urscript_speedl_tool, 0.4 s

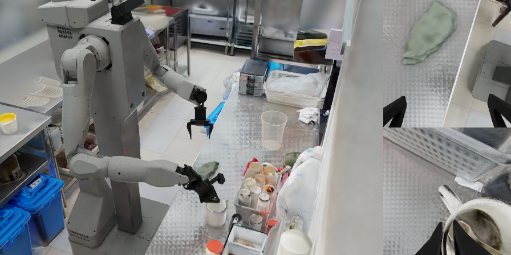R 110 1219 1217, 63 77 11, 18 0 -98, 11. L 43 1164 1614, -1 91 -42, -100 1 5, 90. Camera 1302, 0 56 83, 100 0 0

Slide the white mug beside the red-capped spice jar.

speedl(in_tool([-0.053, 0.120, -0.064, 0.04, -0.01, 0.00]), a=5) # right
rq_move(255) # right
speedl(in_tool([0.000, 0.000, 0.000, 0.00, 0.00, 0.00]), a=5) # left
rq_move(0) # left
